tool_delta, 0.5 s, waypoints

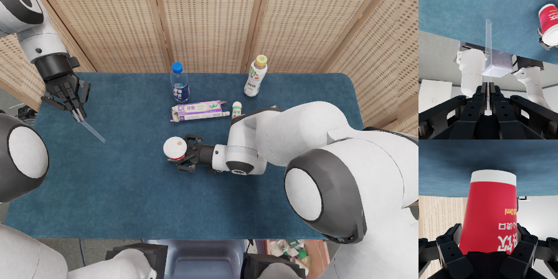R -121 791 274, -96 17 20, -20 0 -98, 70. L -353 558 296, 34 59 -74, 91 0 42, 3. Camera 864, 1 93 37, 100 -1 0

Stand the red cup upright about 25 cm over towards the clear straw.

R501509493496499499499 L500500500500500500497
